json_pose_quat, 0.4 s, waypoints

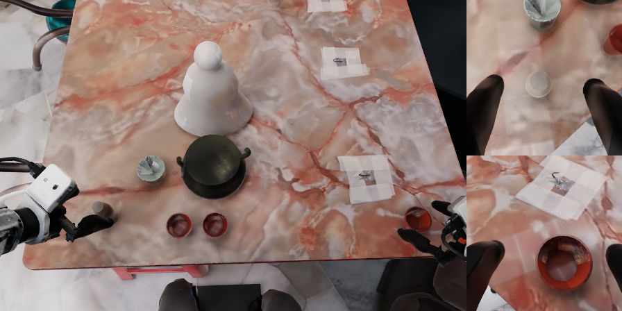R 235 -362 400, 64 44 -63, 55 -84 -3, 75. L 262 233 446, 43 -40 -81, -66 -75 3, 67. Camera 76 -11 1059, 41 -1 -91, -3 -100 0
{"right": {"position": [0.235, -0.362, 0.400], "rotation": [0.135, -0.867, -0.253, -0.408], "gripper": 0.075}, "left": {"position": [0.262, 0.233, 0.446], "rotation": [0.121, 0.893, -0.329, 0.283], "gripper": 0.067}}

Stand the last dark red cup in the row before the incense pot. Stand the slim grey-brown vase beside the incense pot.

{"right": {"position": [0.230, -0.372, 0.391], "rotation": [0.117, -0.877, -0.236, -0.402], "gripper": 0.076}, "left": {"position": [0.260, 0.238, 0.439], "rotation": [0.111, 0.899, -0.321, 0.276], "gripper": 0.070}}
